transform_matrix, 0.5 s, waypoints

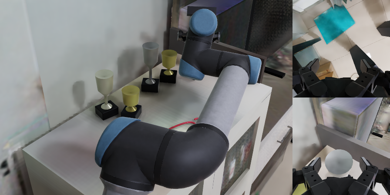R 214 -1162 151, 27 -77 -58, -95 -32 0, 78. L 329 256 9, 0 -1 -100, -66 -75 1, 85. Camera -119 -2 724, 34 -75 -57, -91 -42 0
right matrix: 0.185 -0.946 0.267 0.214 -0.549 -0.325 -0.770 -1.162 0.815 -0.004 -0.579 0.151; gripper: 0.078
left matrix: 0.751 -0.660 -0.003 0.329 -0.660 -0.751 -0.008 0.256 0.004 0.008 -1.000 0.009; gripper: 0.085

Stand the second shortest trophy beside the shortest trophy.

right matrix: 0.185 -0.946 0.267 0.217 -0.549 -0.325 -0.770 -1.164 0.815 -0.004 -0.579 0.135; gripper: 0.064
left matrix: 0.751 -0.660 -0.003 0.329 -0.660 -0.751 -0.008 0.256 0.003 0.008 -1.000 0.009
